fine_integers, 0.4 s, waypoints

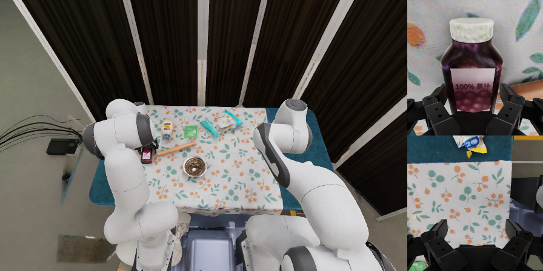R 335 -247 313, 0 0 -100, -100 -2 0, 85. L 457 387 20, -34 -5 -94, 14 -99 1, 75. Camera -169 35 1176, 56 2 -83, 6 -100 2
33540,-24723,31310,22357,-21995,10,8499,45716,38740,1962,30555,2087,-5439,7479

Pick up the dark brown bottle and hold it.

33538,-24724,31308,22356,-21995,9,8500,45978,39043,2033,30613,2027,-5463,7500
